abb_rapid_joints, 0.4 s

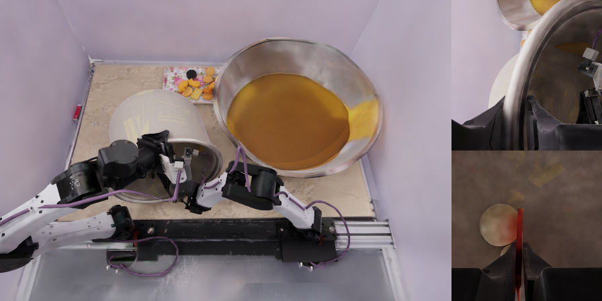R joints 78 133 70 75 44 87, 217 242 176, 84 53 14, 6 16 -98, 5. L joints -62 40 56 -38 -20 57, 186 133 323, 70 -62 -36, -53 -11 -84, 19. Camera -172 10 965, 45 -4 -89, -1 -100 4
T_ROB_R: MoveAbsJ [77.9,132.9,70.3,75.3,44.3,86.7], vmax, fine, tool0;
T_ROB_R: g_MoveTo 5.4;
T_ROB_L: MoveAbsJ [-62.4,39.6,56.5,-38.5,-19.6,57.0], vmax, fine, tool0;
T_ROB_L: g_MoveTo 18.7;

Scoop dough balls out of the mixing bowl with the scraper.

T_ROB_R: MoveAbsJ [77.6,133.8,67.0,73.1,50.2,87.5], vmax, fine, tool0;
T_ROB_R: g_MoveTo 0.0;
T_ROB_L: MoveAbsJ [-62.6,39.2,55.8,-37.8,-20.7,56.6], vmax, fine, tool0;
T_ROB_L: g_MoveTo 0.0;
